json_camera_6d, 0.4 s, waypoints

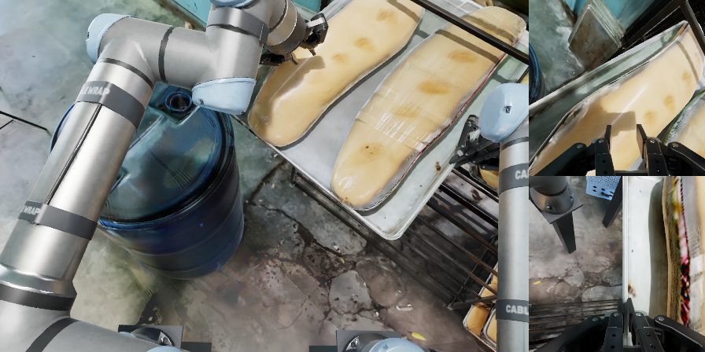R 382 -30 730, -40 38 84, -71 -70 -2, 8. L 75 -239 722, 37 -1 93, 87 -35 -35, 35. Camera 1005, 1 -42 -91
{"right": {"position": [0.382, -0.030, 0.730], "rotation": [-0.578, 0.604, -0.549, -0.711, -0.703, -0.024], "gripper": 0.008}, "left": {"position": [0.075, -0.239, 0.722], "rotation": [-0.333, -0.935, 0.122, 0.869, -0.354, -0.345], "gripper": 0.035}}

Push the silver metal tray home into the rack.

{"right": {"position": [0.382, -0.030, 0.729], "rotation": [-0.578, 0.603, -0.550, -0.711, -0.703, -0.024], "gripper": 0.000}, "left": {"position": [0.056, -0.045, 0.652], "rotation": [-0.757, -0.596, 0.267, 0.617, -0.787, -0.009], "gripper": 0.035}}
